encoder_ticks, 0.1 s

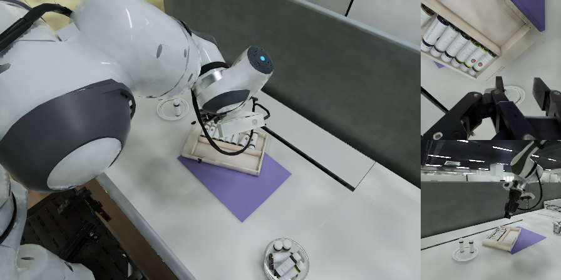R joints -36 26 38 -118 17 137 -83, 585 78 174, -1 43 -90, -92 34 17, 35. Camera 171 -336 833, 43 43 -79, 71 -71 0
1638,2342,2475,703,2237,3602,1107,35

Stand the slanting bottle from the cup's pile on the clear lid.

1628,2246,2419,626,2236,3616,1213,35
